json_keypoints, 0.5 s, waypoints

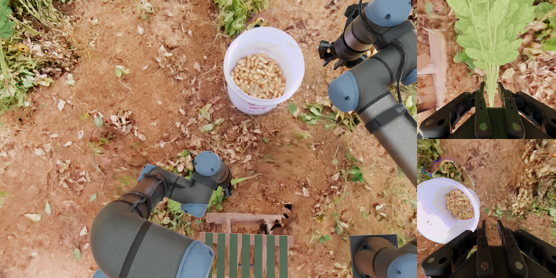R 614 -227 385, 0 0 -100, -36 -93 0, 27. L 276 66 57, -19 -27 -95, 96 18 -24, 31. Camera 270 158 1304, 14 -2 -99, -3 -100 1
{"right": {"points": [614.2, -227.6, 505.4, 622.4, -205.4, 385.5, 605.4, -248.8, 385.4]}, "left": {"points": [298.1, 97.5, 170.8, 300.1, 70.1, 51.2, 251.1, 61.0, 63.5]}}

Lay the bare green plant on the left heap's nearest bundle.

{"right": {"points": [614.3, -227.8, 505.4, 622.4, -205.9, 385.5, 605.7, -248.5, 385.3]}, "left": {"points": [297.2, 92.7, 156.9, 299.3, 65.2, 37.3, 250.2, 56.1, 49.6]}}
